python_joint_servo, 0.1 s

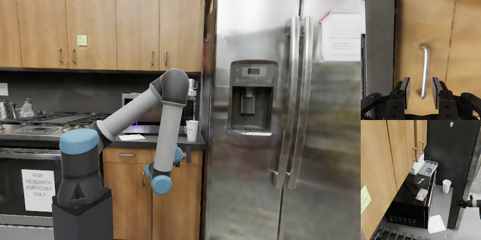R joints -230 -36 135 -225 -26 35, 547 -102 -61, 86 38 -35, -28 -21 -93, 28. Camera -367 -577 300, 88 45 -13, 46 -89 3
arm.servo_j([-4.022, -0.635, 2.357, -3.928, -0.445, 0.605])
arm.gripper.move(0.028)

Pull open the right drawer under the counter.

arm.servo_j([-3.921, -0.540, 2.237, -4.029, -0.495, 0.830])
